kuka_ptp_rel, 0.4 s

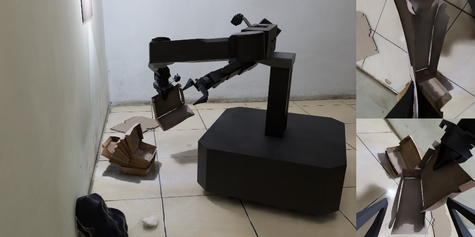R joints -34 53 75 -118 -9 -4 28, 365 -115 338, 65 57 -51, 74 -29 61, 99. L joints 84 -9 -109 67 47 -47 -29, 477 -44 334, 5 -29 -95, -85 49 -20, 1. Camera -285 1665 903, 35 -87 -34, -93 -37 0

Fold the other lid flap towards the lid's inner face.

R: PTP_REL {A1 0.52, A2 3.49, A3 0.11, A4 -0.87, A5 0.48, A6 -0.15, A7 -0.07}
R: GRIP(99.7)
L: GRIP(0.4)
